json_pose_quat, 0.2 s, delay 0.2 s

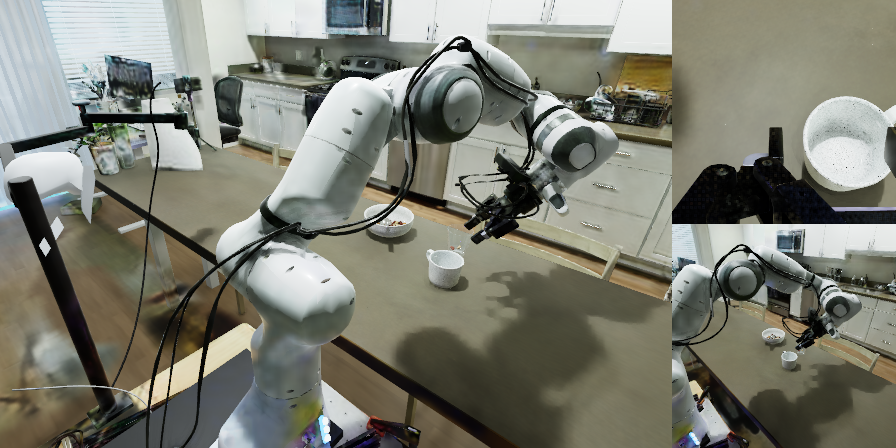R 547 -61 177, -45 55 -71, 77 63 1, 62. Camera -276 -360 640, 65 59 -48, 67 -74 0
{"arm": {"position": [0.547, -0.061, 0.177], "rotation": [0.346, -0.393, -0.835, -0.166], "gripper": 0.062}}

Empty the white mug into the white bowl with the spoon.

{"arm": {"position": [0.547, -0.064, 0.180], "rotation": [0.348, -0.395, -0.835, -0.159], "gripper": 0.061}}
